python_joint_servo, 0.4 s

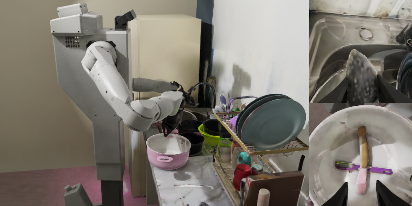R joints -56 -58 84 122 11 -3 80, 344 -134 174, -25 12 -96, 49 87 -2, 37. L joints -10 40 11 -87 47 38 -1, 558 592 80, 72 9 -69, 20 -98 9, 37. Torso joints -62. Base. Head 0 62. Camera 311 -1657 906, -2 94 -34, 100 2 0
right.servo_j([-0.985, -1.006, 1.472, 2.136, 0.200, -0.057, 1.401])
right.gripper.move(0.037)
left.servo_j([-0.179, 0.703, 0.187, -1.513, 0.820, 0.662, -0.017])
left.gripper.move(0.037)
torso.move(-0.062)
base.move(0.000, 0.000, 0.000)
head.move(0.000, 1.088)

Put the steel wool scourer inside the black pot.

right.gripper.move(0.038)
left.servo_j([-0.388, 0.796, 0.238, -1.625, 0.812, 0.567, 0.144])
left.gripper.move(0.000)
